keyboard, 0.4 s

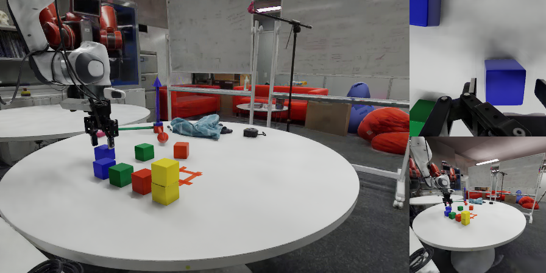R -359 270 853, -1 100 -2, -89 0 45, 72. Camera 322, 0 26 96, 100 0 0

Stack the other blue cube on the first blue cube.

> f8 x40
